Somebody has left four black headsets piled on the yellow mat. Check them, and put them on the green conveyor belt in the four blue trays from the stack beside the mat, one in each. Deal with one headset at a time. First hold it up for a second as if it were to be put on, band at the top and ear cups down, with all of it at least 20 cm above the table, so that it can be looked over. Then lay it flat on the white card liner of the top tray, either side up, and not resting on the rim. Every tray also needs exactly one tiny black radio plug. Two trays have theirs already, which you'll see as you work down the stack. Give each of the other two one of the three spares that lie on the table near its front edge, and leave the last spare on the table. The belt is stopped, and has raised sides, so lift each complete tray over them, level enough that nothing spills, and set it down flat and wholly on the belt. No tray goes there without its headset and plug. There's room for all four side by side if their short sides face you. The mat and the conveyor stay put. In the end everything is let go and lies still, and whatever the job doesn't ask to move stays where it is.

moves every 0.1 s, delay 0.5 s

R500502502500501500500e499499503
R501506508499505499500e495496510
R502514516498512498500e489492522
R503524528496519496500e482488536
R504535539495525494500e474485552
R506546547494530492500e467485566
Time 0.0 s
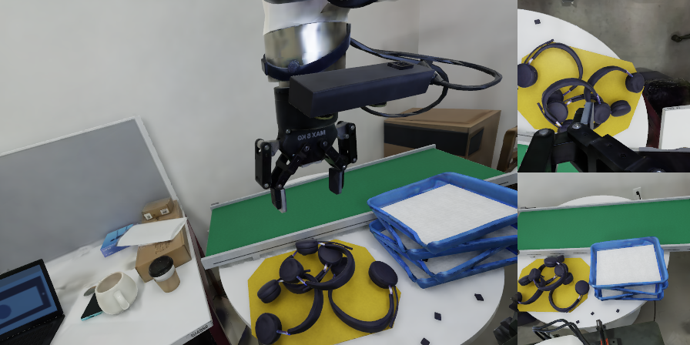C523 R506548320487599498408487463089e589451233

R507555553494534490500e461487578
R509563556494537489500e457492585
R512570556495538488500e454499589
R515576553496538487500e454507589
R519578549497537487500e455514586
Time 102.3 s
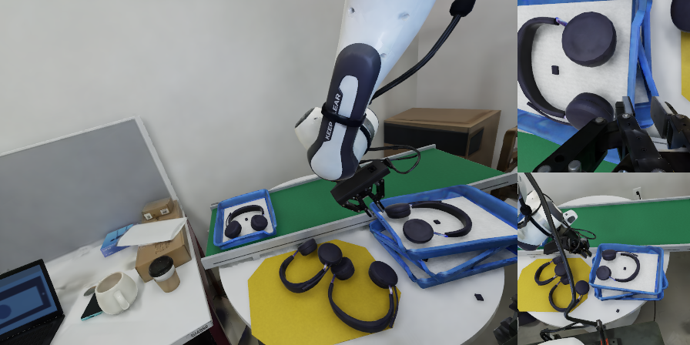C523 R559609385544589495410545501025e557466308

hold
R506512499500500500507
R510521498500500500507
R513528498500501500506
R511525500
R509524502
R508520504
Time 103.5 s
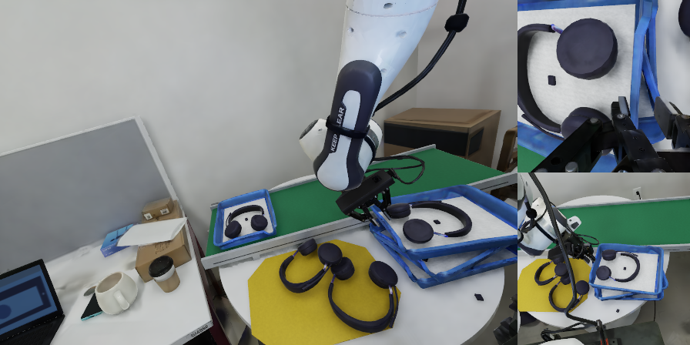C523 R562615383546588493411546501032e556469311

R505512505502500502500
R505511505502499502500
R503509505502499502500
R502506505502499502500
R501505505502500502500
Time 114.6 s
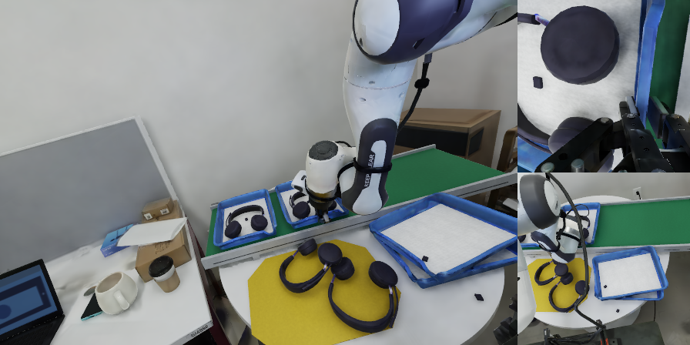C523 R522631419495591541510542410018e557492329

hold
hold
R501500498500501500514
R501500498500501500512
R501499498500501500512
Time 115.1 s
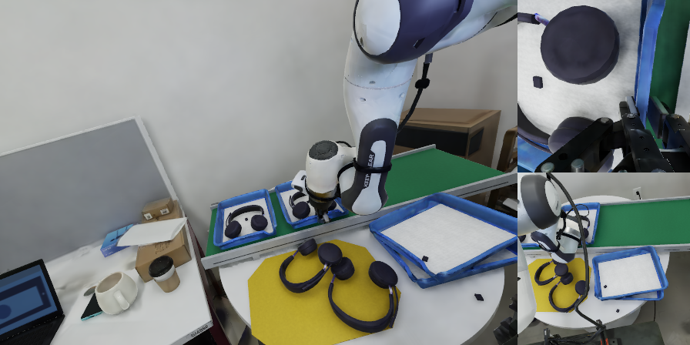C523 R522631419495591541511542410018e557492329

R501499498
R502483491
R503468483
R501454475499503499500
R499446469499505498500
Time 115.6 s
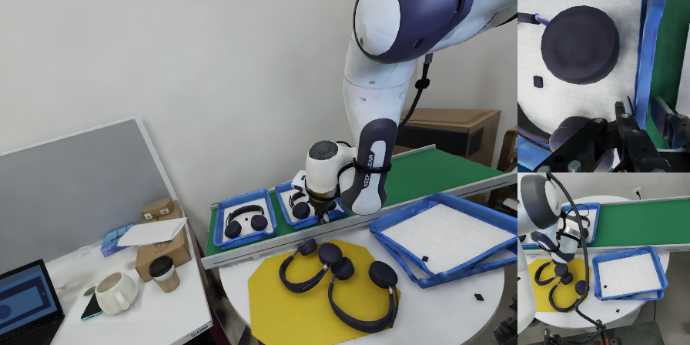C523 R522631419495591541511542410025e557492329

R493455463497511496500
R489467459495515495500
R482484456493521494500
R478496457492524494500
R476503459492526494500
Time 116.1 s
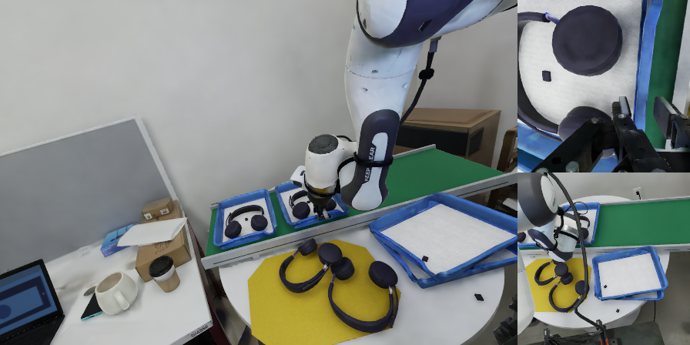C523 R521624418494591542510542410030e557487326

R475506462492526494500
R476507465492527494500
R475506470492527495500
R473507473493527495500
R472509475493527496500
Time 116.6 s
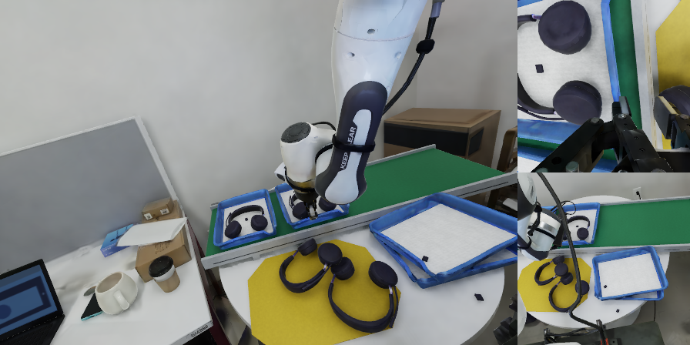C523 R514615405506593536494536407030e554475317

R470513475492527496500
R469515475492528497500
R468516476492528497500
R468516477492528497500
R470515479492526498500
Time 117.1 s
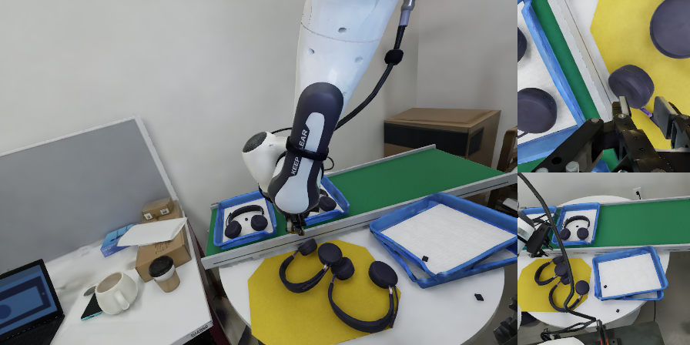C523 R504617391521596520466527410030e547475313

R473514482493523498500
R477513485494520498500
R485511492496514498500
R487509494496512498500
R489508494497511498500
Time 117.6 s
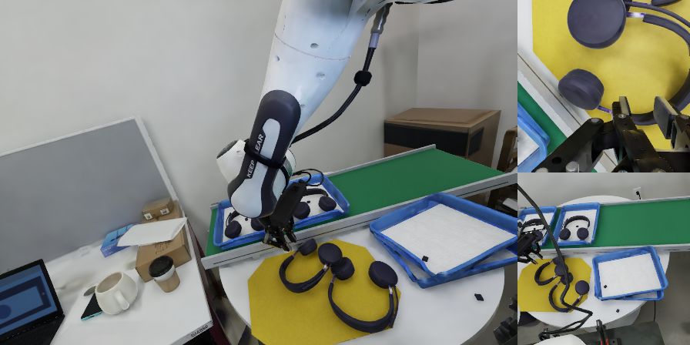C523 R493619379526596502439518423030e542480314

R490507494497511498500
R490506494497510498500
R491506495497509498500
R491506495498509498500
R492506495498509498500
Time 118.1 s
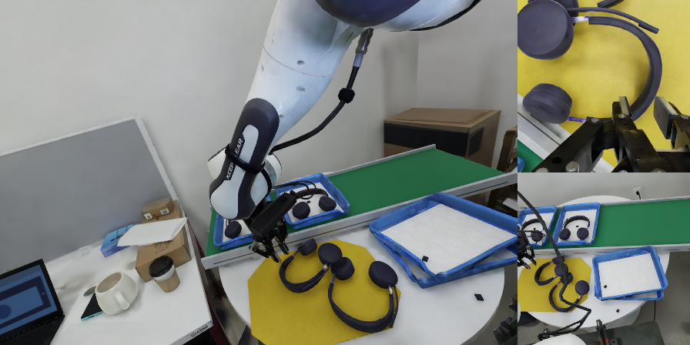C523 R485622373525596490426513434030e538485315

R493506496498508498500
R495505498498506497500
R497505500499504497500
R498504501499503497500
R498504501499503498500
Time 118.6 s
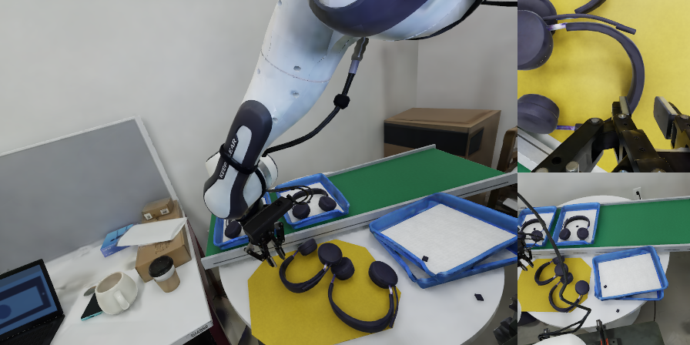C523 R483623370523596485420510440030e538486316

R499504501499503498500
R499504501500503498500
R499504501500502498500
R499503501
hold
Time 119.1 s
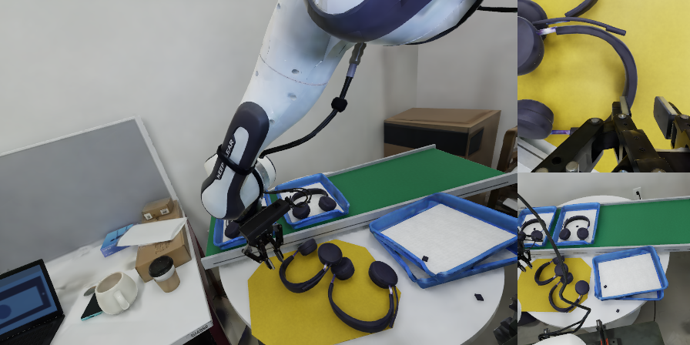C523 R481623369523596483418510444030e537487316

hold
hold
R501499501
R502499500
R502499500
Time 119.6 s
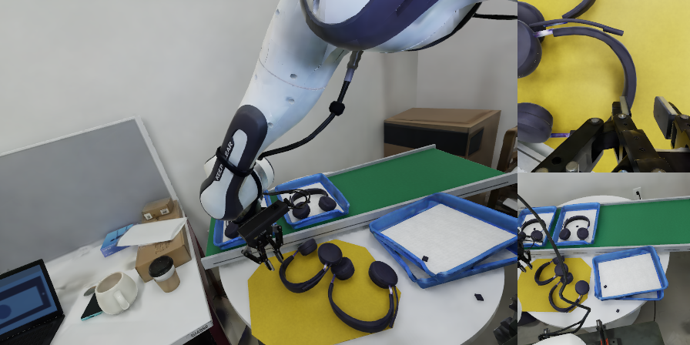C523 R481624369524595482417510446030e536489317

R502499500
hold
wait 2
R505513496500500500509
R508526494500500500509
R509535492500500500508
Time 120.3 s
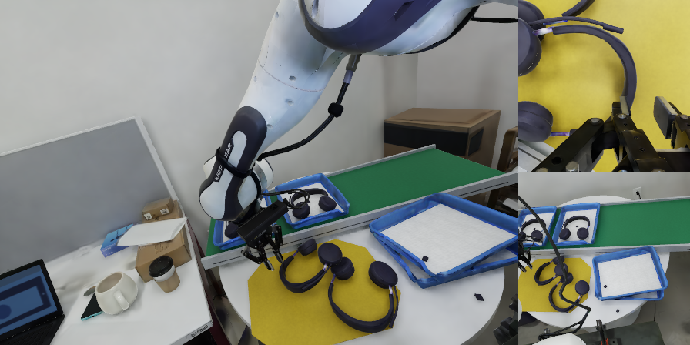C523 R480624369524595482417511446030e536489317

R507532495
R505531498
R504527501
R504523502
R503521502
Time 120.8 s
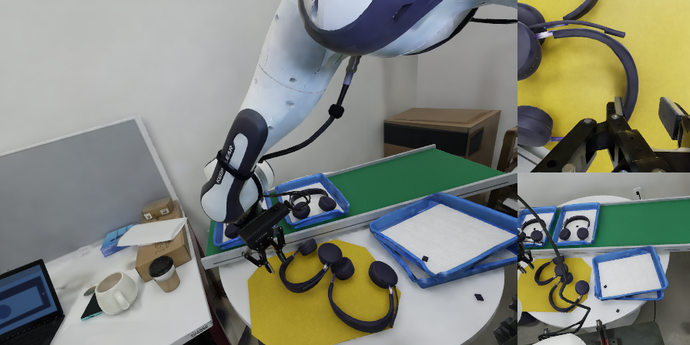C523 R482627368526595481417512445040e536490317

R503518502
R502516502
R502515502
R502514502
R502514502
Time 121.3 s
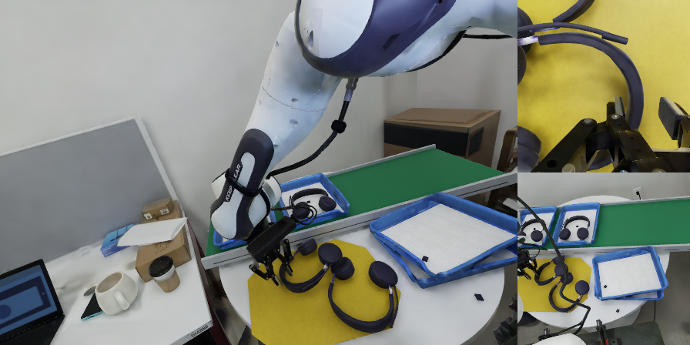C523 R484636366526594481417512445039e535495319

R502513502
R501510502
R500508503
R500506503
R500505504
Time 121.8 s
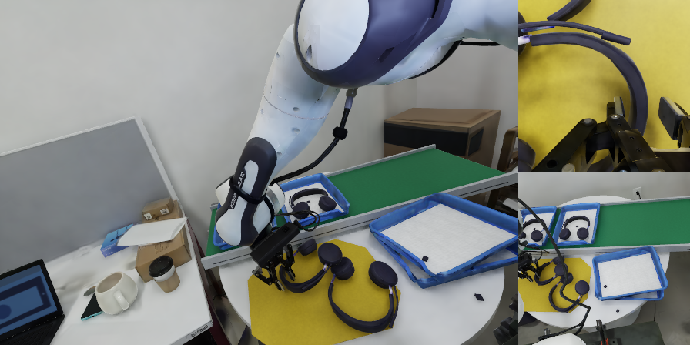C523 R485640365526595480417512445039e534497320

R500504504
R500504504
R500504502
R500503501
hold
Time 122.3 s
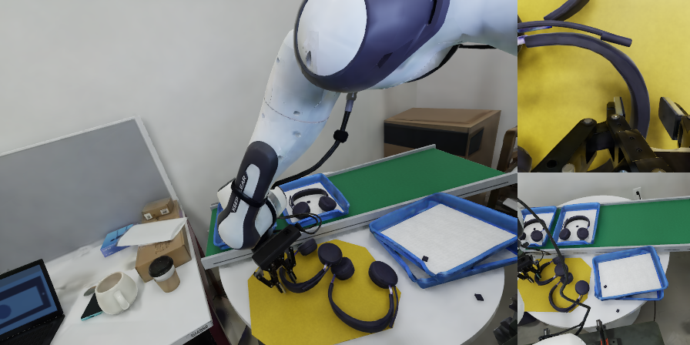C523 R486642365526595480417512445039e534498320

hold
hold
hold
hold
R500499500500500499461
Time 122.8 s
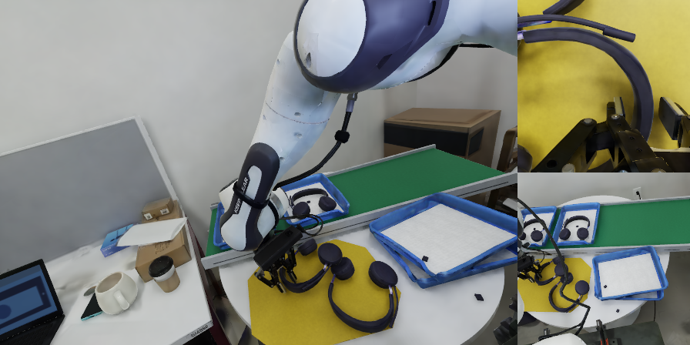C523 R486643366525595482417511446039e534498320

R500499500500500499461
R500499500500500499464
R500499500500500499474
R500499500500500500484
R501499500500500500487
R501499500500500500488
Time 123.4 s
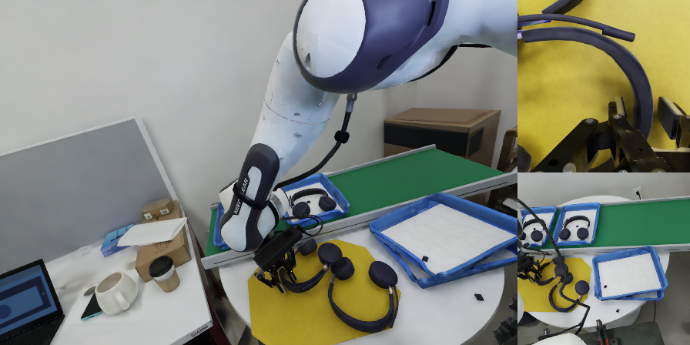C523 R486643366525595482417512445032e534498320

R501499500500500500488
hold
hold
hold
hold
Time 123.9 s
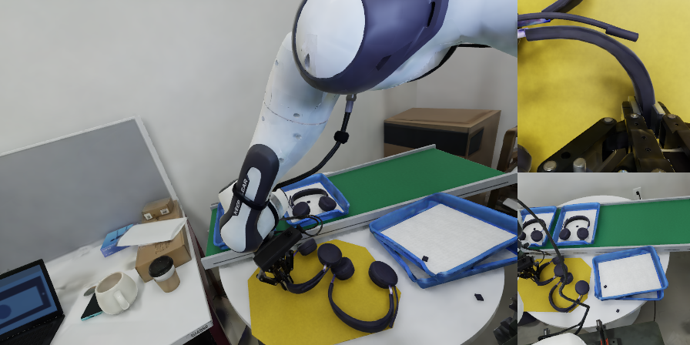C523 R485643366525595483417512445013e535497320

R502475501499501501490
R504451501498501502490
R511430503494502506490
R519415500490503510490
R519432496490501509490
R526434496488502513490
R529436493485502516490
R532432493482503520490
R536425497482503523490
R535424499483503524490
R532426499484504525490
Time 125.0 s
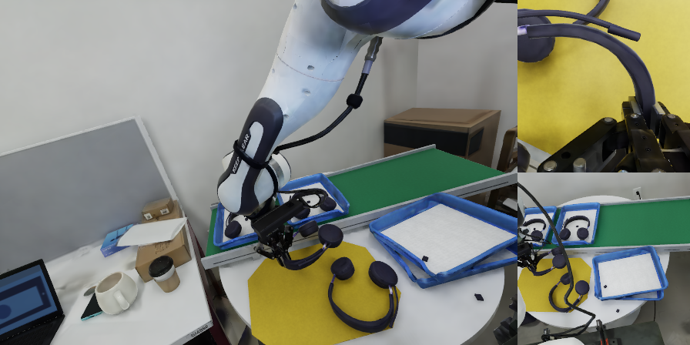C523 R488624370517596478414503449013e544485319

R527434497486504526490
R522441496488504528490
R519449496490505529490
R517453496491505529490
R516456497492506529490
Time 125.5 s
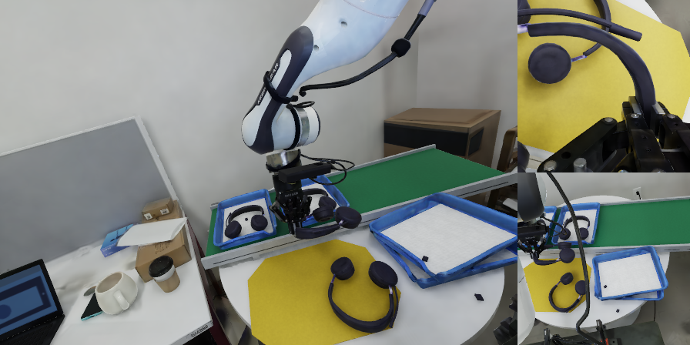C523 R501601373493591459413474458013e561474317

R515456498493507530490
R515455499494507530490
R515454500495507530490
R515454501495508530490
R515453502495508530490
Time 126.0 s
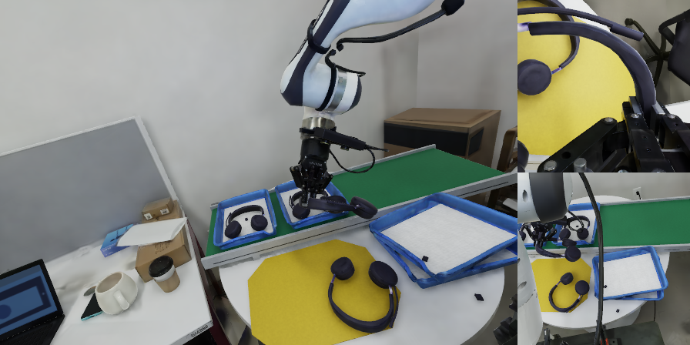C523 R511583375461576448423442472013e576468314

R515453502495508530490
R515454504495508530490
R515455506496509531490
R514456508495509531490
R515457509495510532490
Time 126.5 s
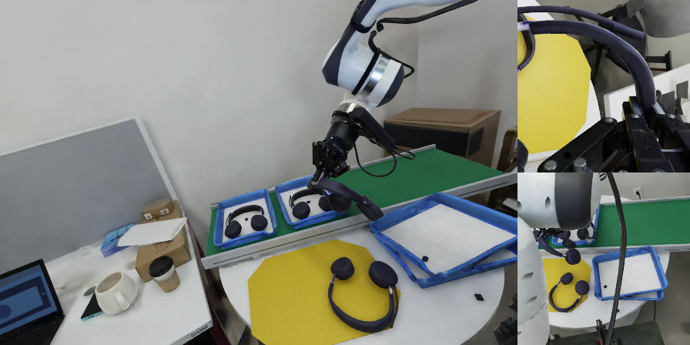C523 R519570376434553448444418487012e587467313

R516457509495510532490
R510467508498507524490
R505477507500505517490
R499484505502502511490
R495486504503501508490
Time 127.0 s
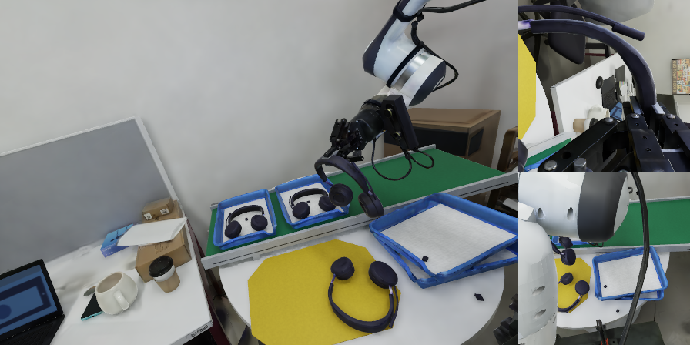C523 R526557376417528452469405499012e595468312

R494487504503501506490
R496487505503501506490
R499490504503501505490
R501493503502501503490
R503497503
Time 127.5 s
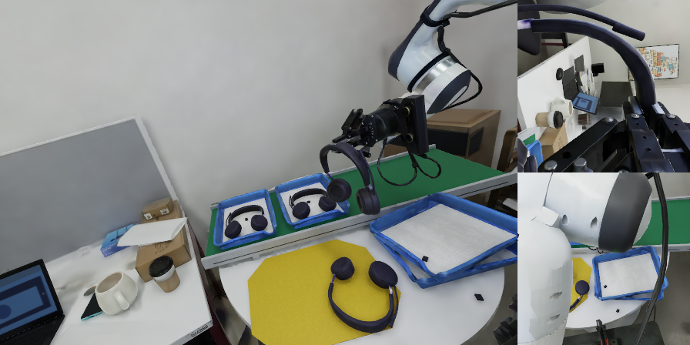C523 R531549377409505459491401508012e602471313

R502499502
hold
hold
hold
hold
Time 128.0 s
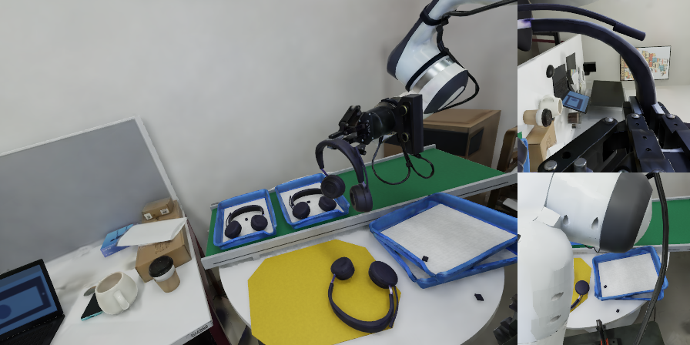C523 R530546378409502459496400505012e602471313

hold
hold
hold
hold
hold
hold
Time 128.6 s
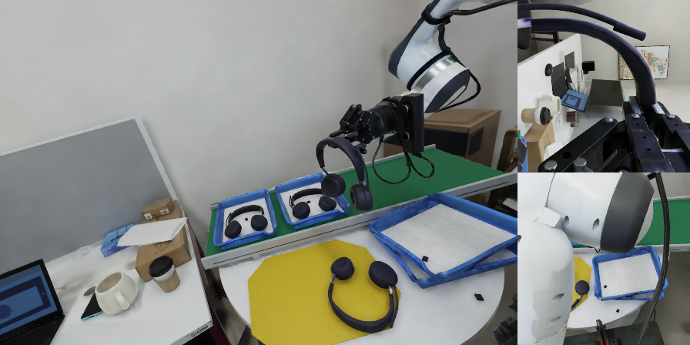C523 R530546378408501460497400504012e603471313

hold
hold
hold
hold
hold
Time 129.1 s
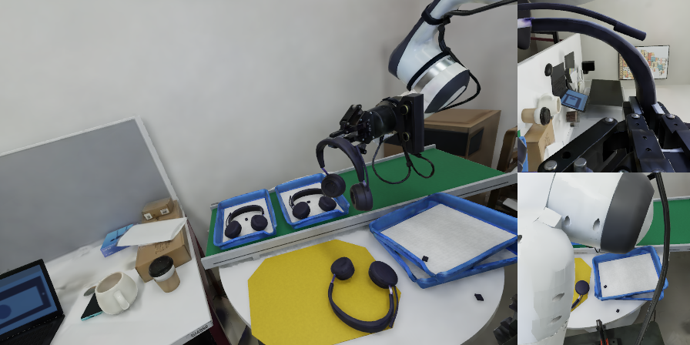C523 R530546379408501460497400504012e603471313

hold
R509513499500500495490
R518525499500500490490
R526537498500501486490
R521531500500501488490
R522533500500501487490
R522536499500501485490
R526542498500501483490
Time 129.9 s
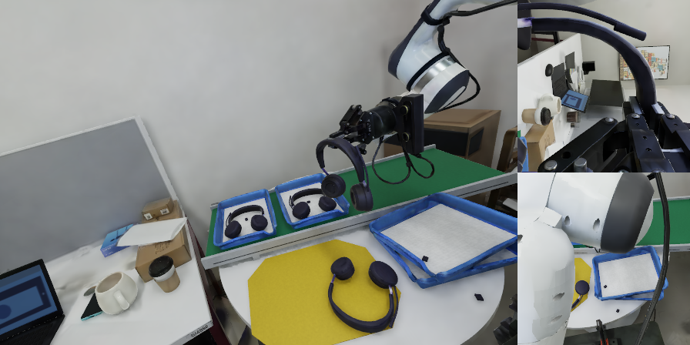C523 R531547378409502459495400504012e603471313

R520532498500501486490
R521533497500501486490
R522536497500501485490
R526542496500501483490
R520533496500501486490
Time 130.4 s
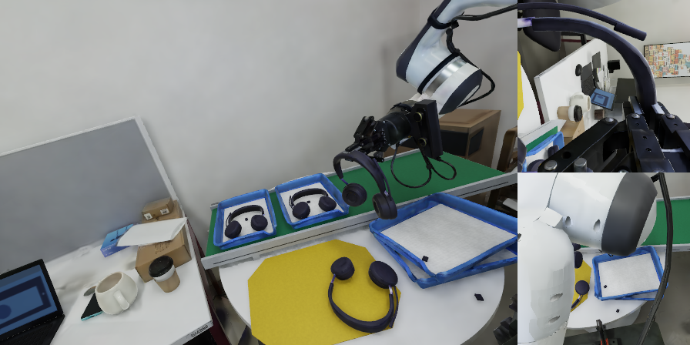C523 R540558378410516460481402504012e604472313

R521534495500501486490
R523537494500501485490
R527542494500501482490
R521533494500501486490
R522534494501501485490
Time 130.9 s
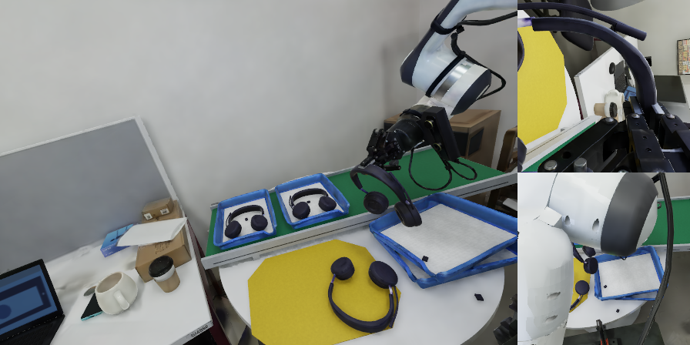C523 R548570378413530461466406504012e604472314

R524536494502501484490
R525537494502500483490
R528539493503500480490
R531540494504499478490
R523530494504499482490
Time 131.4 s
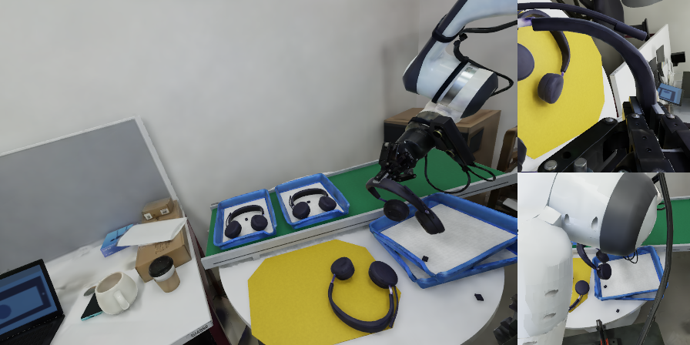C523 R557582378418544462452413504012e603473314

R522526493506498481490
R523524493508498479490
R526521493510496476490
R525515492512495475490
R524510491513494474490
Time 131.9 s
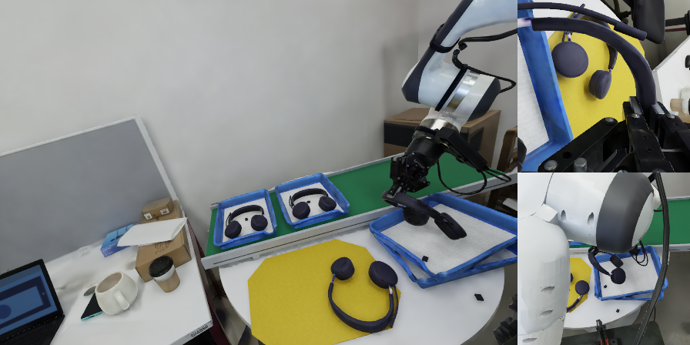C523 R565594378427558464437422501012e602473315

R524508491514494474490
R524507490515494474490
R524507489515494474490
R525507488515494475490
R524507488514493475490
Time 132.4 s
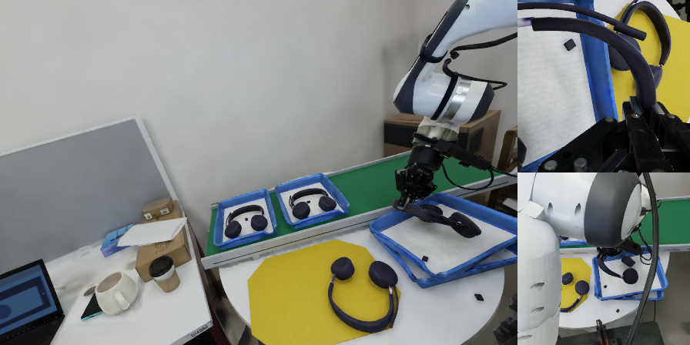C523 R574606380446578469420441491012e598471314

R523512489513494477490
R520516490513494479490
R517523491512495482490
R515527491511495485490
R510522493508497490490
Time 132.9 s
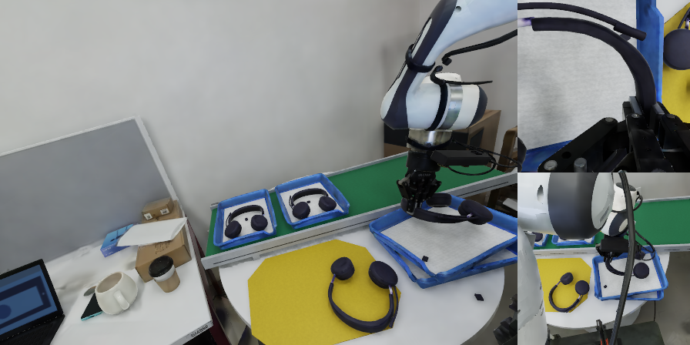C523 R581612381475595481407470476012e590466311

R507524494505498494490
R504523496503499497490
R504522497502499498490
R503520498
R503517500
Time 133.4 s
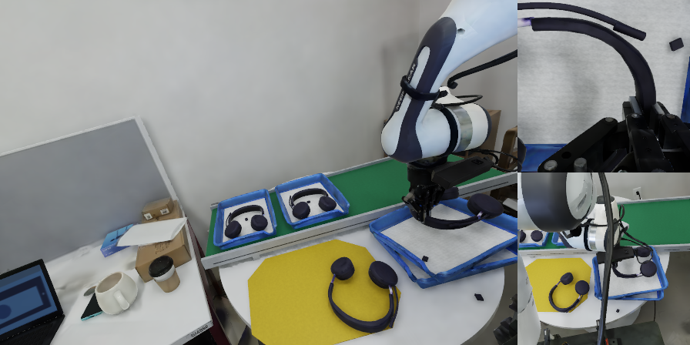C523 R588620380499600493405497468012e584465311

R502515501
R502513502
R502512501
R502511501
R502510501503499499490
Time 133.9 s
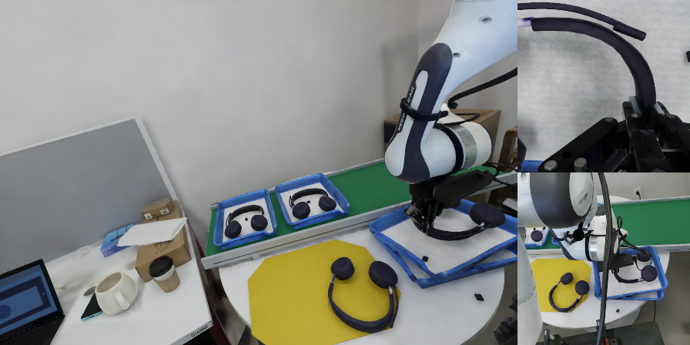C523 R589628378502600494406500467012e583469316

R502507501
R501505500
R501503500
hold
hold
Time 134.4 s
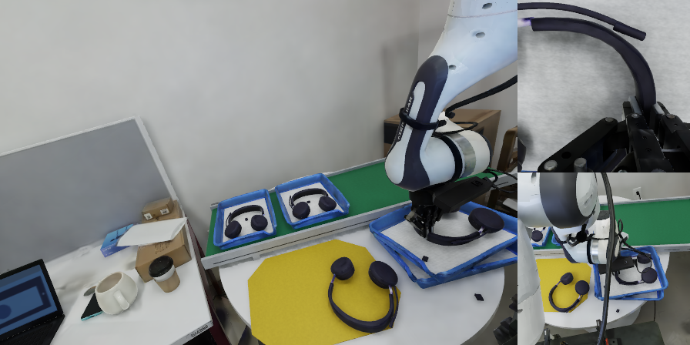C523 R589632378502600494406501467012e583472319

hold
hold
R501500498
R500499497
R500499497
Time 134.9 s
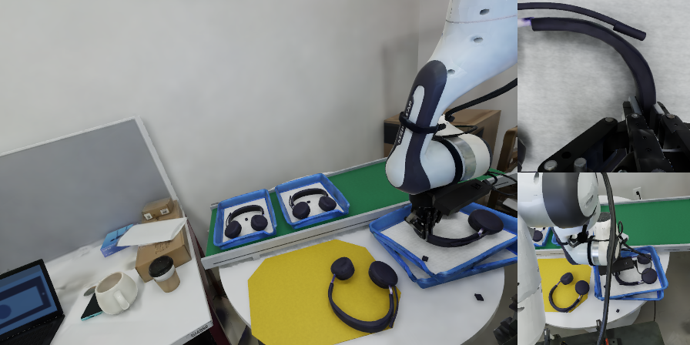C523 R589633379503600495406501467012e583473320

R500499497
R500498497
R500498497
R500498498
R499498498
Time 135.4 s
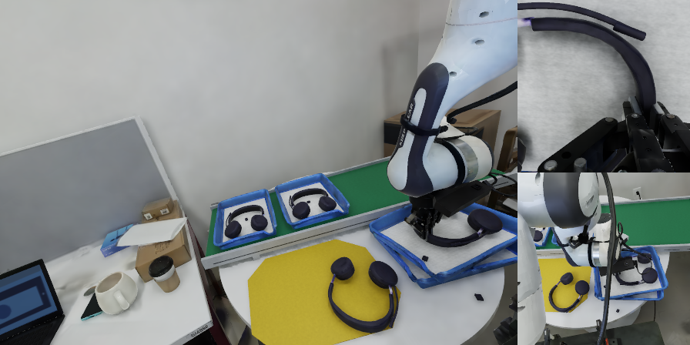C523 R589634379503600497406502466012e583474320

R499498498499500500521
R499497498499500500521
R500497498499500500521
R500496499499500500511
R499479501
R499463501
